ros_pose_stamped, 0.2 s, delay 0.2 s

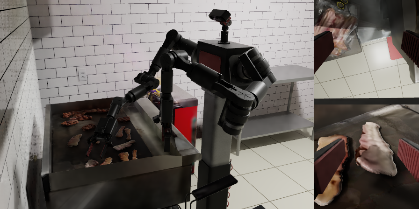R 699 139 41, 51 72 -47, 82 -58 -1, 67. L 436 405 177, 1 1 -100, -27 -96 -1, 83. Camera 845 1408 756, -32 -88 -34, -94 35 0
right_pose: {position: {x: 0.6990, y: 0.1393, z: 0.0409}, orientation: {x: -0.762, y: -0.394, z: -0.455, w: 0.238}}
right_gripper: {position: 0.0674}
left_pose: {position: {x: 0.4363, y: 0.4046, z: 0.1774}, orientation: {x: -0.991, y: 0.135, z: -0.003, w: 0.005}}
left_gripper: {position: 0.0826}

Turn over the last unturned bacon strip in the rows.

right_pose: {position: {x: 0.7120, y: 0.1449, z: 0.0267}, orientation: {x: -0.763, y: -0.392, z: -0.456, w: 0.238}}
right_gripper: {position: 0.0692}
left_gripper: {position: 0.0849}
